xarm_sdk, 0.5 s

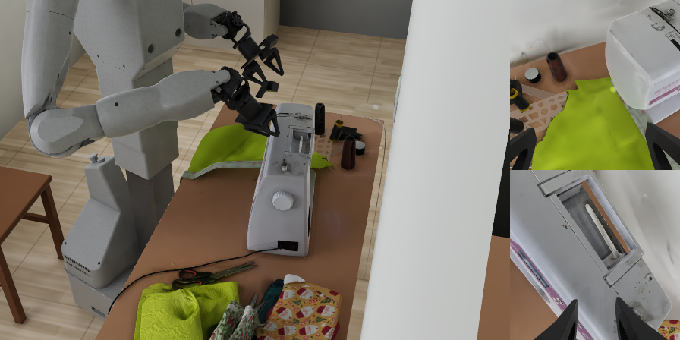R 537 -46 351, 39 43 -81, 92 -17 35, 30. L 356 239 319, 77 0 -63, 0 -100 1, 89. Base. Camera 1283 -1220 1347, -44 64 -63, 83 56 0
right.set_servo_cartesian([536.9, -45.8, 350.6, 156.8, -27.8, 90.8])
right.set_gripper_position(284)
left.set_servo_cartesian([356.1, 239.3, 318.9, 179.4, -50.7, 0.7])
left.set_gripper_position(844)
base.move(0.0, 0.0, 0.0)

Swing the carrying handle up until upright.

right.set_servo_cartesian([563.8, -4.5, 345.4, 161.9, -18.4, 105.3])
base.move(-0.1, 0.0, 0.0)
